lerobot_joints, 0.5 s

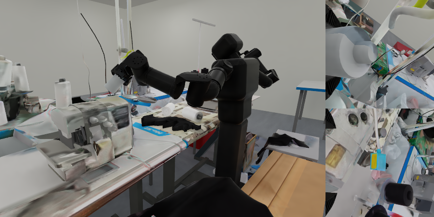R joints 38 -53 -91 -122 -21 65 97, 268 -533 307, 68 42 -60, 53 -85 0, 94. L joints 44 70 67 -100 30 -1 -51, 474 512 308, 84 -40 -37, -53 -48 -70, 66. Camera -402 1165 421, 62 -74 -26, -76 -64 0
{"right_j1.pos": 38.0, "right_j2.pos": -53.2, "right_j3.pos": -91.4, "right_j4.pos": -122.2, "right_j5.pos": -20.6, "right_j6.pos": 64.6, "right_j7.pos": 96.9, "right_grip.pos": 100, "left_j1.pos": 43.7, "left_j2.pos": 70.1, "left_j3.pos": 66.5, "left_j4.pos": -100.3, "left_j5.pos": 29.6, "left_j6.pos": -0.8, "left_j7.pos": -51.2, "left_grip.pos": 70}

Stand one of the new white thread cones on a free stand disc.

{"right_j1.pos": 38.0, "right_j2.pos": -53.2, "right_j3.pos": -91.4, "right_j4.pos": -122.2, "right_j5.pos": -20.6, "right_j6.pos": 64.6, "right_j7.pos": 96.9, "right_grip.pos": 100, "left_j1.pos": 44.7, "left_j2.pos": 91.7, "left_j3.pos": 54.9, "left_j4.pos": -75.7, "left_j5.pos": 59.1, "left_j6.pos": 10.9, "left_j7.pos": -48.9, "left_grip.pos": 27}
